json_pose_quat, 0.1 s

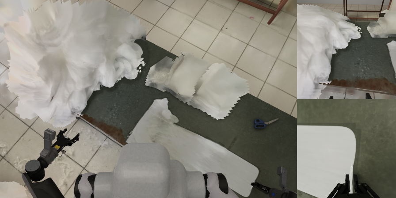R 0 -592 20, 25 25 -94, -52 -78 -34, 8. L 265 425 214, 76 -31 -57, -39 -92 -1, 70. Camera 5 -8 1332, 38 1 -93, 0 -100 -1
{"right": {"position": [0.000, -0.592, 0.020], "rotation": [0.157, -0.940, 0.291, -0.086], "gripper": 0.008}, "left": {"position": [0.265, 0.425, 0.214], "rotation": [0.089, 0.867, -0.176, 0.457], "gripper": 0.070}}

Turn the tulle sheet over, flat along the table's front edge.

{"right": {"gripper": 0.000}}
